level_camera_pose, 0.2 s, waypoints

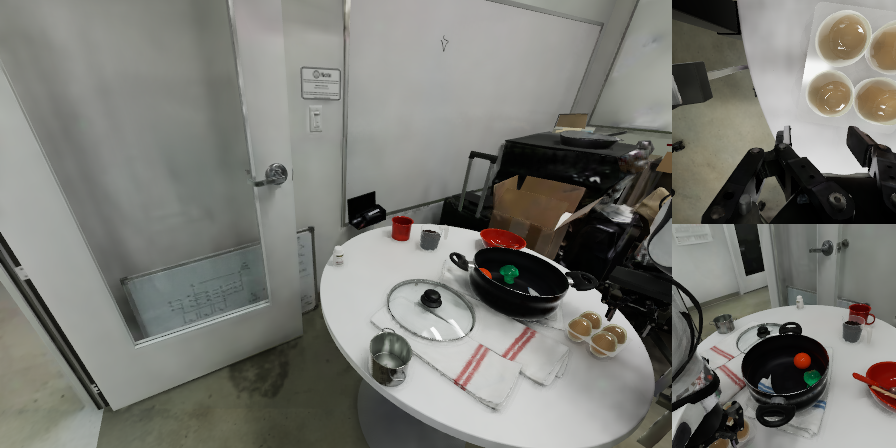R 735 524 489, 2 100 -6, -56 6 82, 55. Camera 582, 0 45 89, 100 -1 0
R684631372502600494444506582055

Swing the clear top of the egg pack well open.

R684632373504600494442508581055
